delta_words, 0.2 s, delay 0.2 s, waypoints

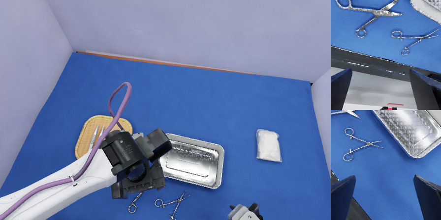R 152 597 -27, -53 54 66, 78 -1 63, 86. L -67 606 50, 0 100 -4, 98 1 22, 86. Camera 749, 0 89 45, 100 0 0

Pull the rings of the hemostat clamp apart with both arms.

R left 2 up 1 away 2 tipaway 0 L left 1 down 2 tipaway 0 open 1
